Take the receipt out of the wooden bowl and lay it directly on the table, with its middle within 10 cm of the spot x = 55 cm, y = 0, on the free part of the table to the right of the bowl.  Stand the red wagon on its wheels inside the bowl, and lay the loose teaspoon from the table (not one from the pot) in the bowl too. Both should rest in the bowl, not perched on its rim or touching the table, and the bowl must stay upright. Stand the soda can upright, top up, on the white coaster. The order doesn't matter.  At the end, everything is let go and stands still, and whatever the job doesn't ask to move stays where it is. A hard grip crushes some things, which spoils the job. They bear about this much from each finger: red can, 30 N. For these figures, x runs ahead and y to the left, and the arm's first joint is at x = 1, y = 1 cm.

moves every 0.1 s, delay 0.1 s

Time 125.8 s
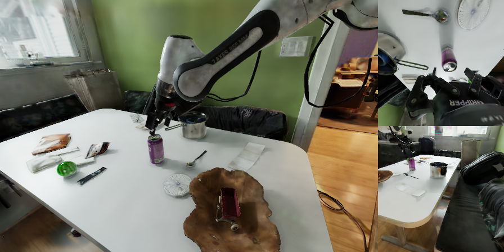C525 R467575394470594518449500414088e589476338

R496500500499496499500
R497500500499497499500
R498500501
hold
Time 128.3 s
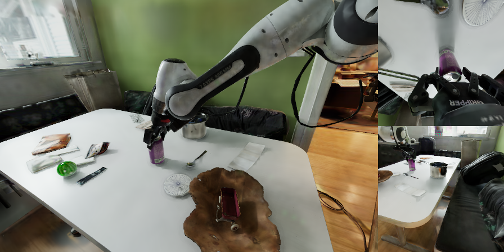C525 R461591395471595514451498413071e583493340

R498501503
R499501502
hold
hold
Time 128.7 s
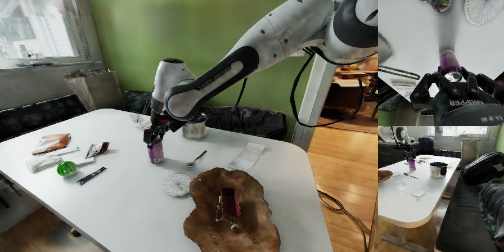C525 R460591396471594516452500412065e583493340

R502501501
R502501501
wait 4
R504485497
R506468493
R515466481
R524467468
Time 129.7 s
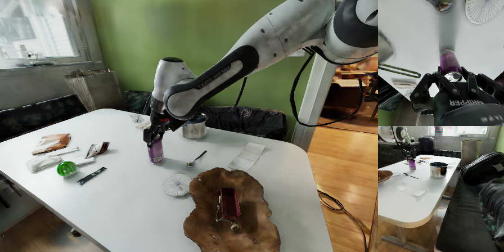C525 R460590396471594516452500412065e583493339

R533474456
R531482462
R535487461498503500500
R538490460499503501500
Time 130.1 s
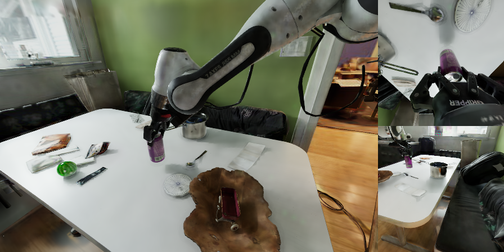C525 R463583388472595515454501411065e586481337

R540491456500503501500
R535491464
R537490462
R537489463501503501500
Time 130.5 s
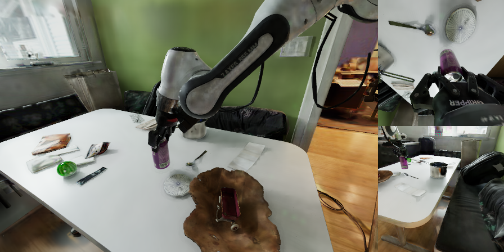C525 R470584378472595514454500411065e589472335

R536490462501503501500
R534490464501503501500
R531491468501503501500
R527492473501503502500
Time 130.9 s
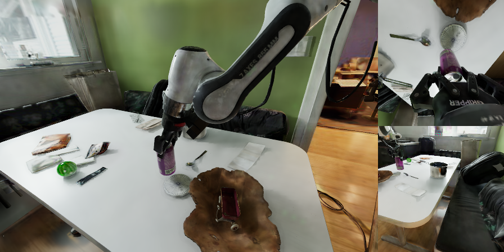C525 R476584369472595514454500411065e592465331

R524493477501503502500
R521494481501502502500
R518494483
R516493484
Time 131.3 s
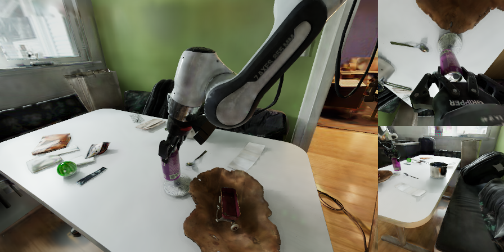C525 R481585364472595515454500411065e593462329

R515493485501503502500
R514493485501503502500
R513492485500503502500
R512491488
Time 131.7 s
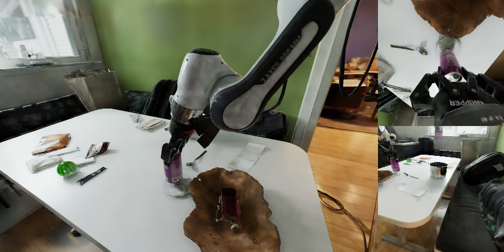C525 R483586361472595515453500412065e594460328

R510490490
R509490492
R508490493501502502500
R508491493501502502500
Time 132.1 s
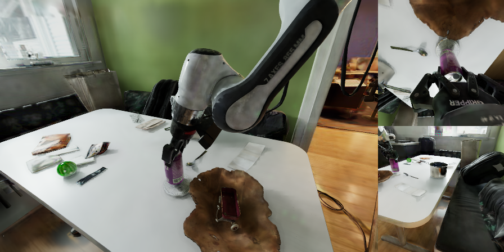C525 R483586360472595515453500412065e594460327

R508491493501502502500
R508493493
R507495494
R505498496
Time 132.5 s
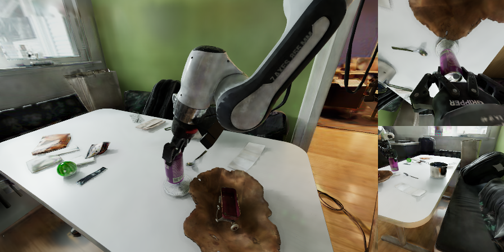C525 R484584359471594516452500412065e595458326

R503500498
hold
R499502501
R497502501
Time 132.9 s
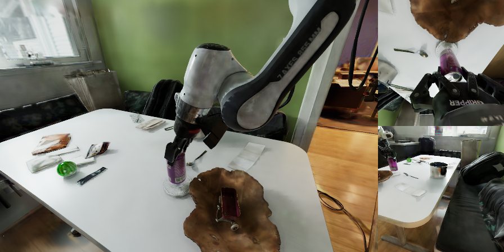C525 R486583358471594516452500413065e596456325

R497502501
R497502501
R497502501
R497502501
R497502501
R497502501
R497502501
R497502501
R497502501
R498501500
hold
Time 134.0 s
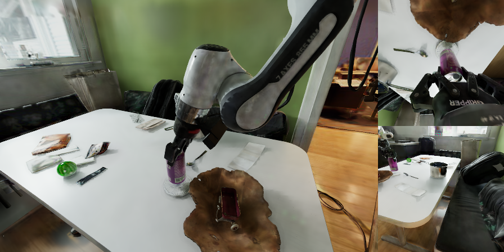C525 R486583359471594516452500413065e596457325

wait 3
R500505499
R500512499
R500515499
R500517499
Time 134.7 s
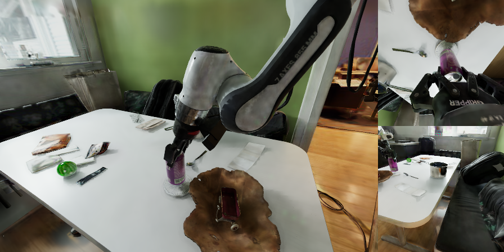C525 R485585358471594516452500412065e595458325

R499512500
R499507501
R499502502500502500524
R499499502500502500524
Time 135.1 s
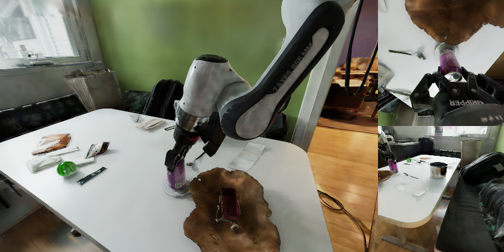C525 R485589358471595515453500412066e593459326

R500499502500502500521
R501500502500502500512
hold
hold
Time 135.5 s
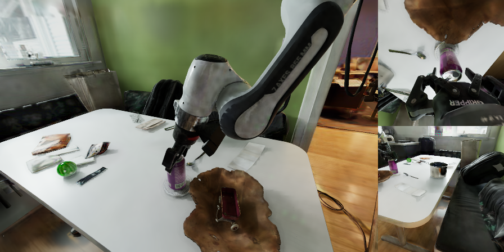C525 R485588358471594516452500412088e593460326

hold
hold
hold
hold
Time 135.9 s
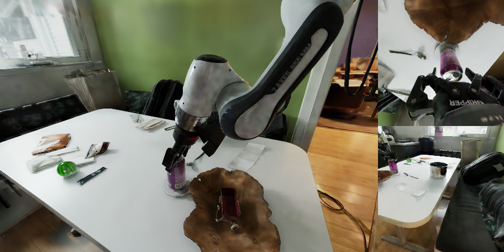C525 R485588358471594516451500413088e594459326

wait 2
R506483497
R511466494
R517451494
R524442493
R529451499500493496500
R531464505501485493500
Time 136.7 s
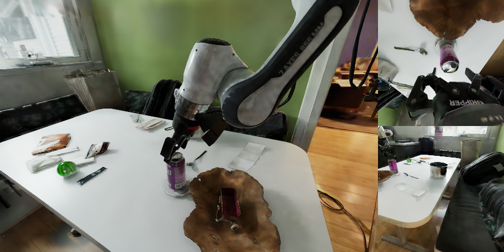C525 R485578359470594517451500413088e598455324

R530480513502479490500
R526491519502475490500
R522498521502473490500
R518500522502472490500
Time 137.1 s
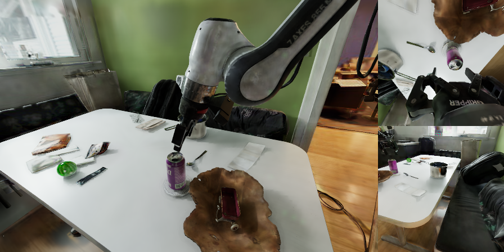C525 R491571363474595516464506407088e604450324

R513502522501472490460
R509504521500472491460
R506509520499472491460
R505513520498471492461
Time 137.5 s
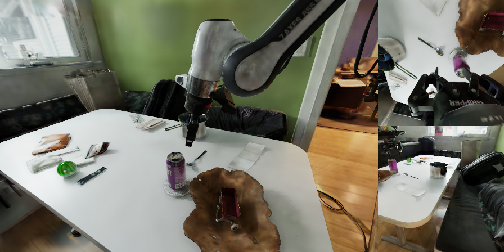C525 R498572372481597514492513401072e606451329

R504517519498471492471
R503519519497471493480
R502521519497471493489
R502522519498471493500
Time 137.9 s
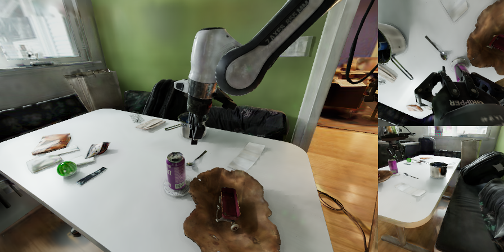C525 R501576378486598511516513402039e606454334

R501522519498470494500
R501522518497470494500
R501522518496470494500
R501522519496471494500
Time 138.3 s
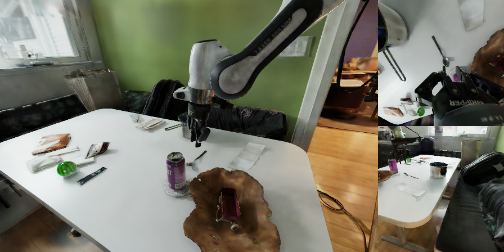C525 R504584384492599507545510411038e605461341

R500520519496472495500
R499518516496475496500
R497514513496478497500
R496508508496484499500
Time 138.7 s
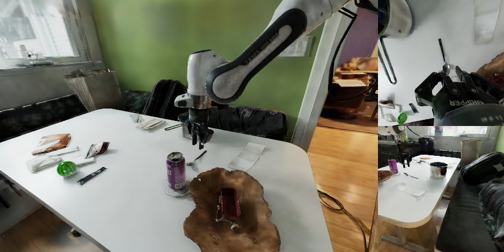C525 R506591390498600505565505425038e603468346

R495505506496486499500
R496503504496488500500
R497503504496488500500
R497504504496488500500
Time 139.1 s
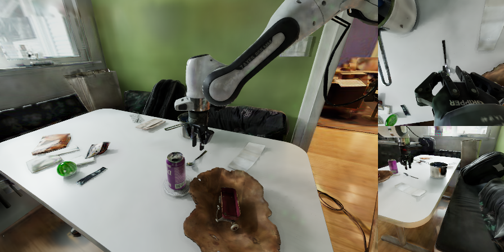C525 R506594392499600504573503431038e603471348

R498504505496488499500
R498504505496488499500
R496502503496491500500
R495500501496493501500
